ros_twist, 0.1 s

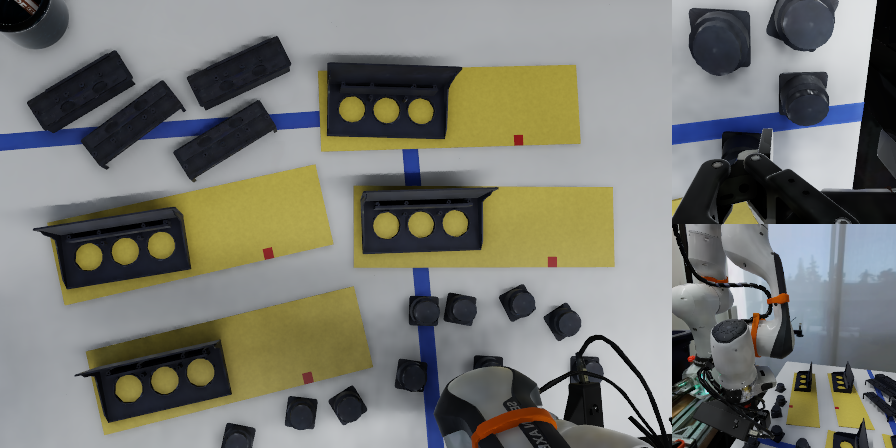R 202 -127 63, -6 25 -97, -99 12 9, 79. Camera 458 72 966, 5 -7 -100, -11 -99 6

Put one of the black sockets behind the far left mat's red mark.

twist: {linear: {x: 0.000, y: 0.000, z: 0.000}, angular: {x: 0.00, y: 0.00, z: 0.00}}
gripper: {position: 0.080}
